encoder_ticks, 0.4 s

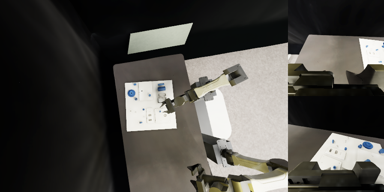R joints 13 86 38 18 -1 0, 389 -158 72, 84 21 -50, 24 -97 0, 37. L joints -1 71 72 -42 0 -1, 332 244 223, 74 -2 -67, -1 -100 2, 73. Camera 520 -124 1058, -2 -16 -99, -98 20 -1
2197,3021,2482,2250,2041,2046,37,2040,2859,2862,1568,2053,2036,73

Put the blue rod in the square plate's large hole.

2148,3065,2640,2038,2036,2062,34,2040,2859,2862,1568,2053,2036,73
